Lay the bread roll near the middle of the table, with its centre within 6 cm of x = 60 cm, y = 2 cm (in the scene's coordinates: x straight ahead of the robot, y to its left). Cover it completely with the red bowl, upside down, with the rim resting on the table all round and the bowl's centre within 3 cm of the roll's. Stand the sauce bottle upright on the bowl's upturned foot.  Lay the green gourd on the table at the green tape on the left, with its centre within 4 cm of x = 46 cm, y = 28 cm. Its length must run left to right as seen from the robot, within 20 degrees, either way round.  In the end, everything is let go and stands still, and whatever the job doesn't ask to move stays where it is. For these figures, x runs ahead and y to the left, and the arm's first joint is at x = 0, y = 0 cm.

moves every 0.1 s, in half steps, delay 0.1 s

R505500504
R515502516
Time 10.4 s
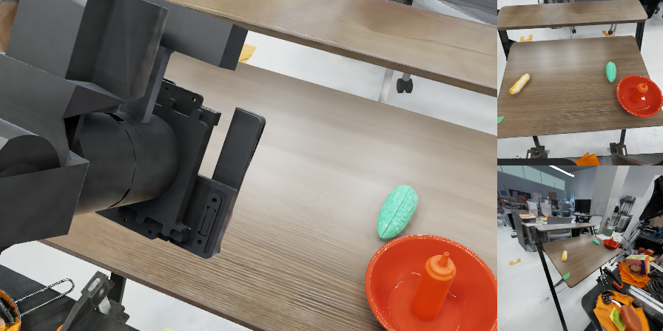C549 R486607329535566566587503452073

R530506534497500496500
R550514557
R570526576494500493500
R589538589493500492500
R602548597493498488500
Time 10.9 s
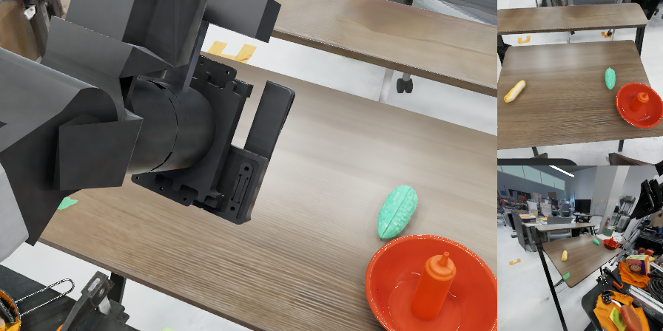C549 R495609339536567565587501451073

R614562605493498486500
R621576604493498486500
R626592602492498485500
R627608596492498485500
R625620586492498485500
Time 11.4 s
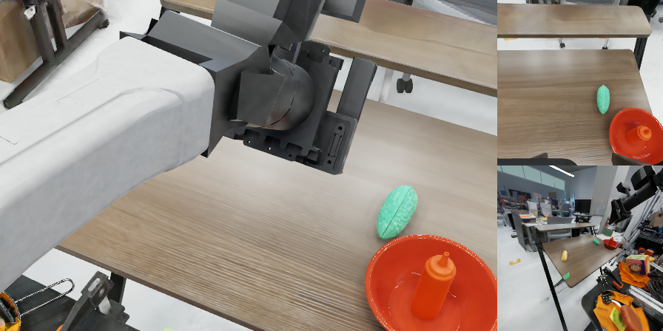C549 R517625361539569562588494452073

R620630575492498485500
R610634561492498485500
R599630547492498485500
R585622536493500486500
R572606525493500488500
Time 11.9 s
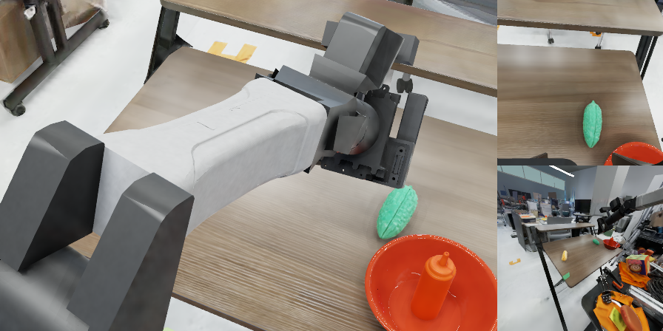C549 R537652373542569558587486454073

R557584516494500488500
R542558509495500491500
R528534502496500494500
R519520498
R512518497
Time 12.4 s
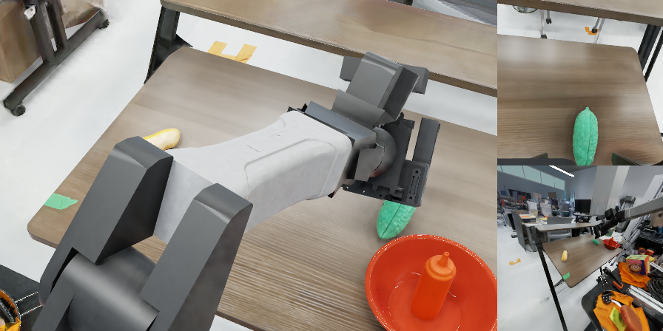C549 R543661376544568558587482454073

R510522494
R509524491
R509526491
R507524490
R504522491
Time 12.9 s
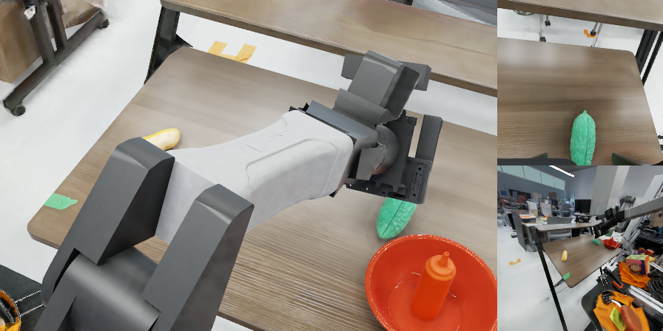C549 R544662376545568558587481454073

R501514494
R499506497
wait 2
R501508503
R505514504
R511528510500502500500
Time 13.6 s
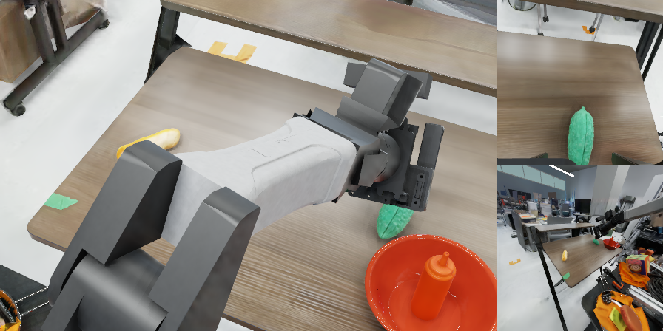C549 R545664375545569556587481454073

R518540513
R522542515503504499500
R522538515
R519522511
R518510513
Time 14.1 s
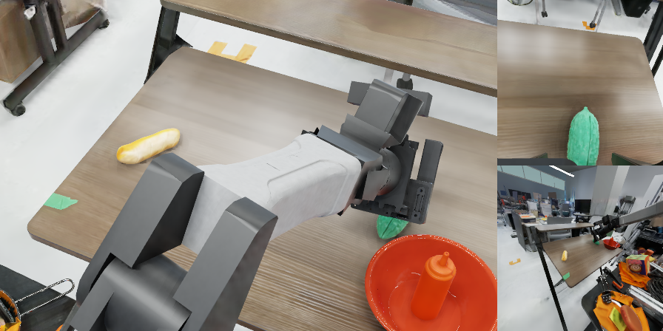C549 R547674377545570555586480454073

R517504515
R515504516
R510504511
R508510506
R508512506
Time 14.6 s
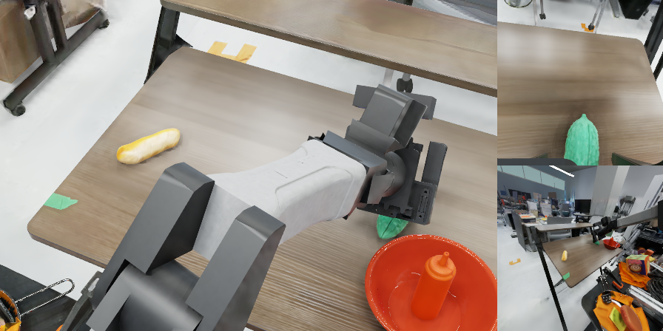C549 R550675379546569556586480453073

R510512507
R506508505
R505508503
R505506503
R505502503
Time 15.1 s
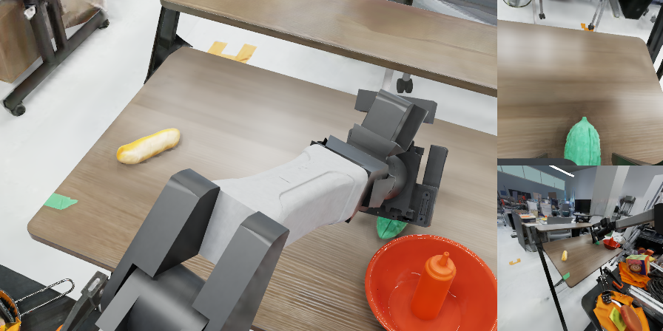C549 R551678380547568556586480453073

hold
hold
hold
hold
hold
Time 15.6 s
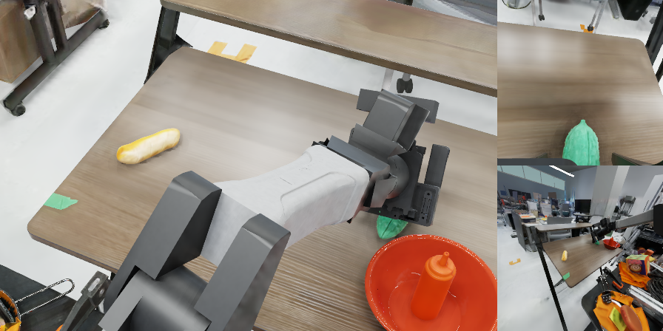C549 R551677380547568557586480453073

R496504498
R495506497
R495506497
R495508497498500504486
R496510498499500502486
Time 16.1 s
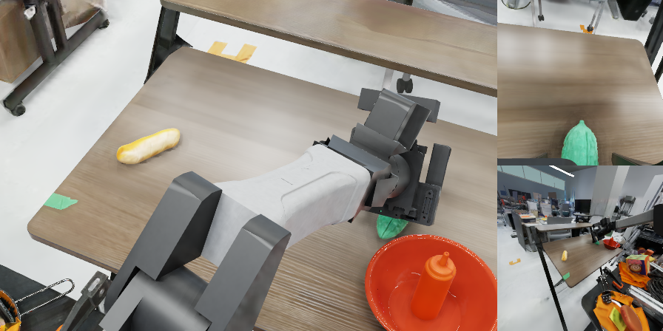C549 R552677380547568556586480453065

R498508499499500502460
R497504501500500500460
R499500502500500500460
R499498502500500500461
R499498502500500500461
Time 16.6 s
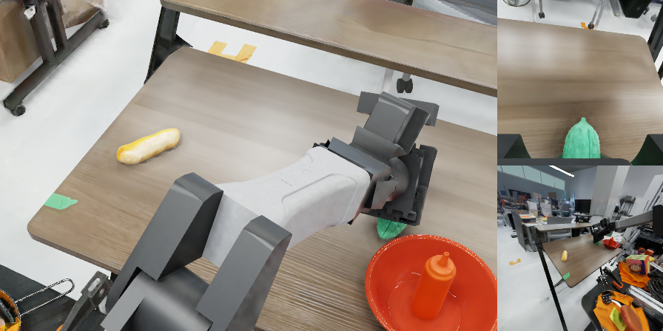C549 R551679380546569556586480453039

R499498502500500500461
R499478502
R499458502
R490428502503496499490
R482400505503492499490
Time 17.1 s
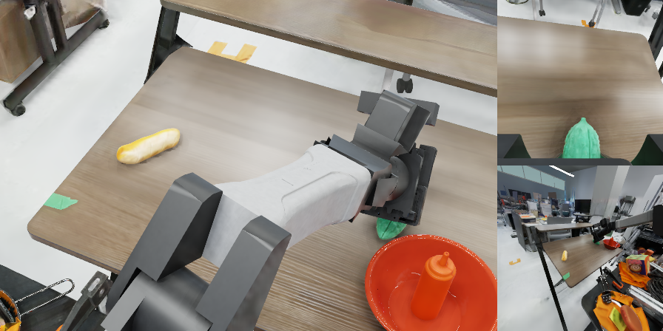C549 R551678379545571554586481453039

R456392508504480497490
R436382514507468494490
R446398516508470493490
R432424527511462492490
R419448530511456492490
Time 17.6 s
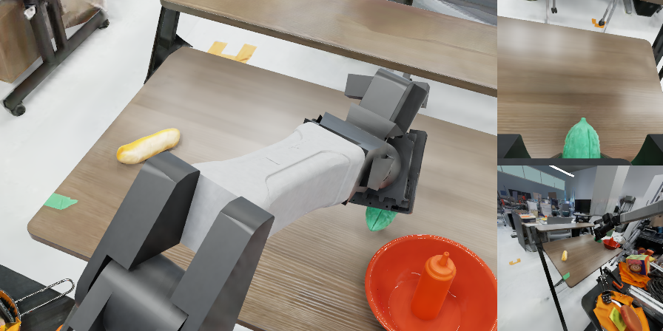C549 R543668378538572558591482462039

R428464521507462494490
R425458527509460491490
R426444534514456489490
R442436530515464487490
R434434535517460488490
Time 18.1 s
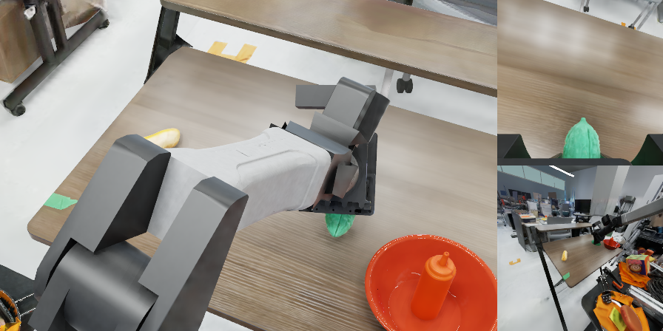C549 R527672377522575562598485484039

R427436536519456487490
R438442528517462488490
R429446528516460490490
R423446532516456490490
R436446527516464490490
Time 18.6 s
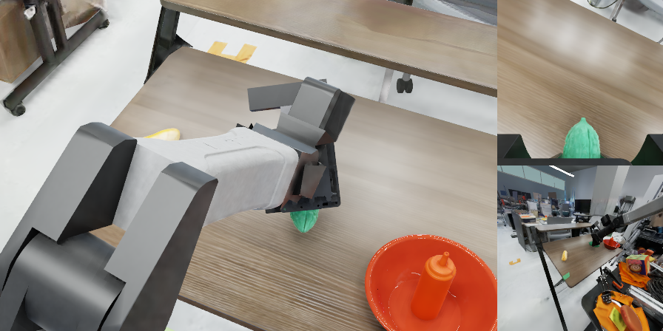C549 R515671379509574567599485503039

R427446527516460490490
R420446528516456490490
R435446525515462492490
R426450525515460492490
R419454521515456492490
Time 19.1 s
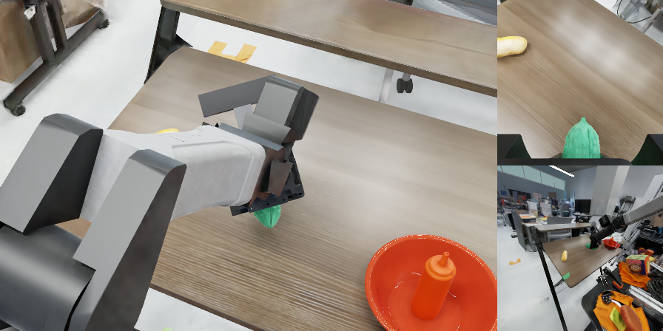C549 R502671381494573569596485524039

R431456516514464493490
R423462517514460493490
R416464518514456493490
R431462516514464493490
R422462516513460495490
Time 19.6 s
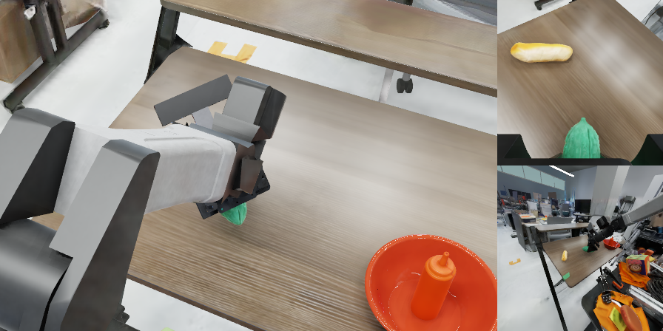C549 R489672382480572567589485543039

R414462514513456495490
R429460510512462494490
R419462508511460496490
R411462506510456498490
R428460503510464498490
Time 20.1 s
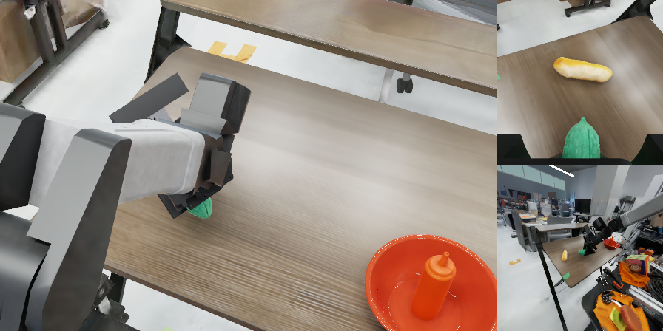C549 R476673384466571562578484561039

R418460505510460498490
R413458510510458498490
R429456510511464496490
R420454515512460497490
R414460512512458499490
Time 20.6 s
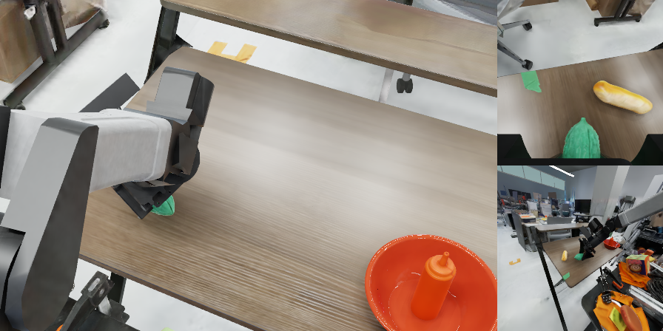C549 R462672384454571553563484576039

R431464509512464499490
R422472510509464500490
R418482505506466501490
R429486504506472501490
R432502503504478500490
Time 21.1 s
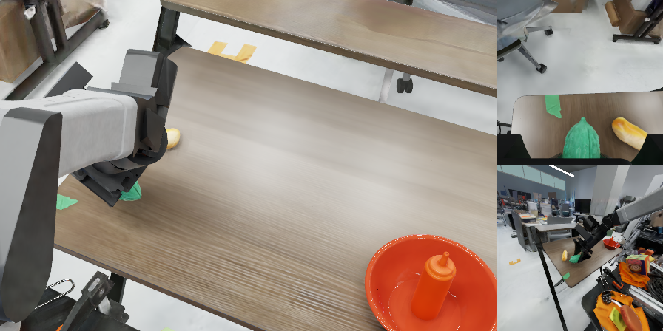C549 R449668386445569546548481586039

R440516500504484502490
R450522503504490502490
R461516503504492500490
R473514505506494501490
R482518505506496501490
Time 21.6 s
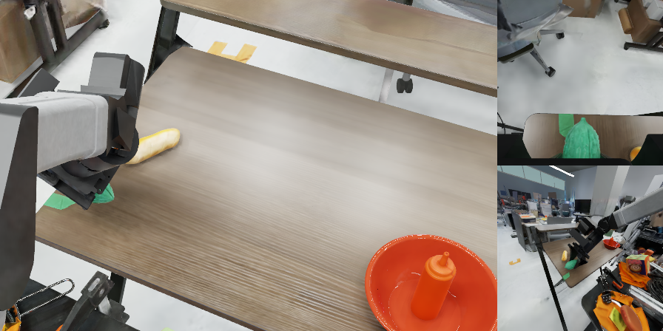C549 R441671386442570542542482589039

R488522503
R487526500
R485524499
R484516501
R484514501
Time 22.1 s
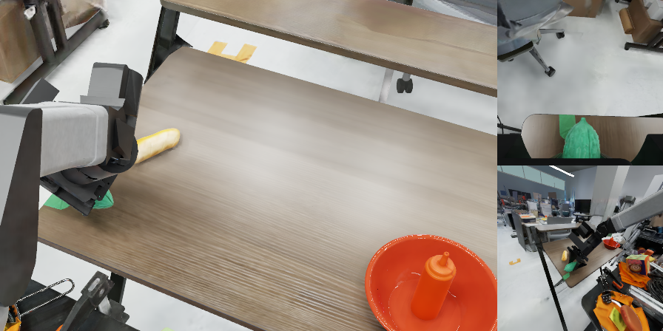C549 R441675386442569542542482589039

R486514502
R487512500
R487510498
R487504498
R487502498
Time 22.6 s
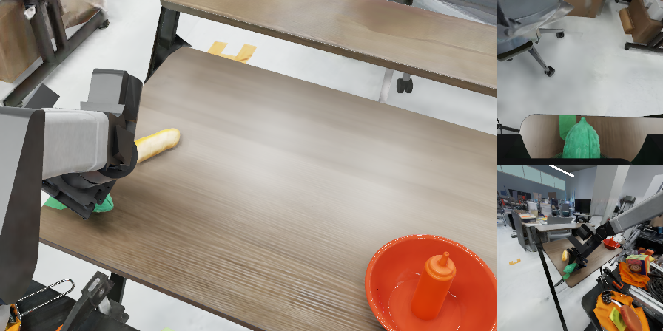C549 R441677386442569542542481589039

R487502498
R487502498
R489500499
R492496503
R497492505
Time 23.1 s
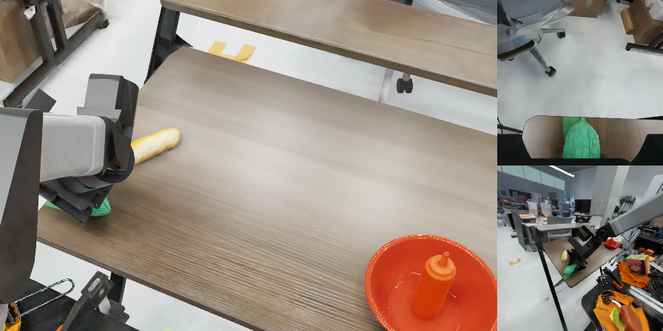C549 R439678386441569542541481589039

R501494503
R500494500
R500496500
R500494500
R502494501
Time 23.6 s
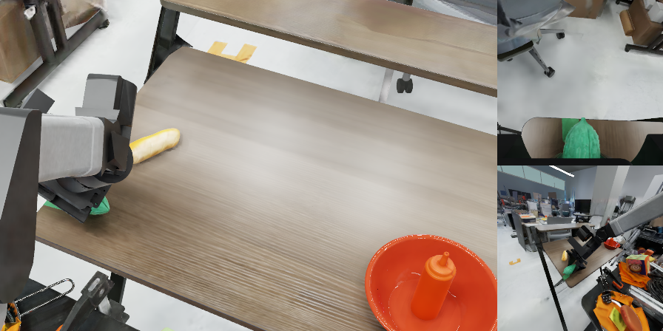C549 R439678386441568543541480589039

R500494500
R500494500
R502494501
R502494501
R502494501
R502494501
R500494500500502500528
R500494500500500500528
R500488500500500500527
R502482501500500500508
R502464501
R500448500
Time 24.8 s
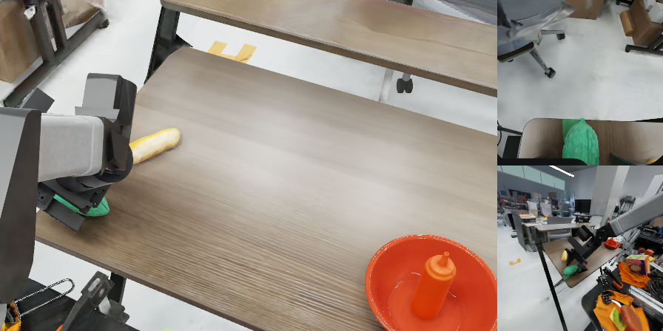C549 R439677386441569542541481589067

R500416504503504499500
R501392507503506499500
R507392514504520502500
R511404519505532504500
R516442518501544507500
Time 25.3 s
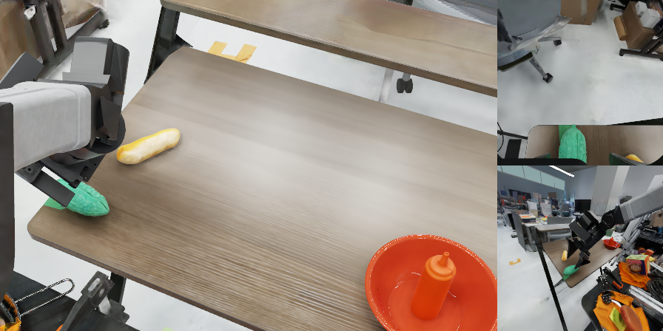C549 R439659387442566548547479586067

R518476518500552509500
R522500519498556508500
R521506526500558509500
R523498535505560509500
R525490541510560507500
